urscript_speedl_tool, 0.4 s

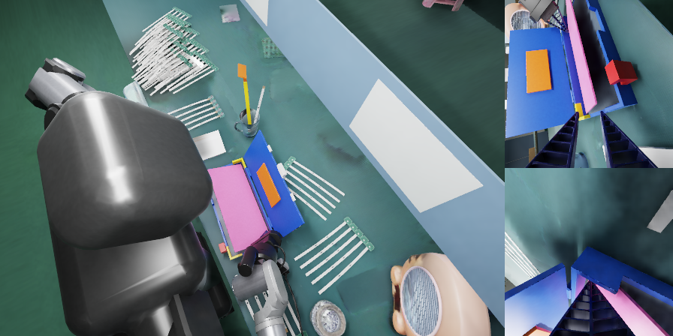R 54 946 174, 19 82 54, -75 48 -45, 0. L -204 881 426, 77 47 -44, -51 86 2, 30. Camera 969, 0 91 42, 100 0 0

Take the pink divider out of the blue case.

speedl(in_tool([0.000, 0.000, 0.000, 0.00, 0.00, 0.00]), a=5) # right
rq_move(255) # right
speedl(in_tool([0.017, 0.012, -0.003, 0.02, -0.11, -0.14]), a=5) # left
rq_move(181) # left
